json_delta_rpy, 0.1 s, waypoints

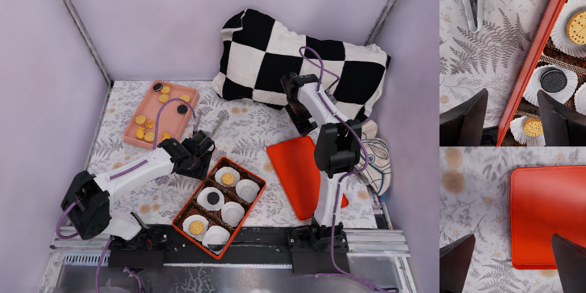R 413 -281 122, 14 -48 -87, -95 -30 1, 89. L 210 113 114, 38 -11 -92, -26 -97 1, 54. Camera -180 6 971, 50 2 -86, 1 -100 -2

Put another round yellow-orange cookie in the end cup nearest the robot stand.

{"right": {"position": {"x": -0.6, "y": 0.2, "z": 0.7}, "rotation": {"roll": 0.5, "pitch": 0.0, "yaw": 0.4}}, "left": {"position": {"x": 55.4, "y": 51.5, "z": 6.6}, "rotation": {"roll": -0.2, "pitch": 0.6, "yaw": 12.4}, "grip": 0.60}}
